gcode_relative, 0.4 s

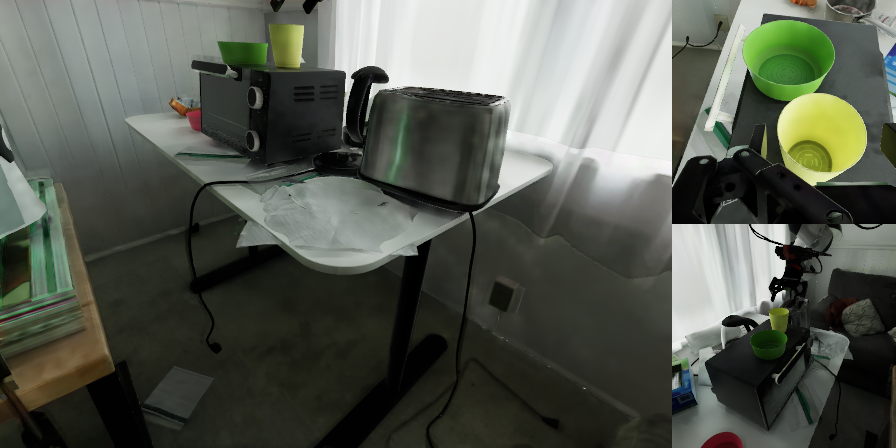R 552 34 317, -10 79 -61, 99 15 3, 83. Camera 114 -646 258, 57 66 -48, 77 -64 3

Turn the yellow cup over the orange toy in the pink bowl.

G91 G1 X2.1 Y-11.6 Z-4.8 A1.1 B0.3 C-0.3 S88.0
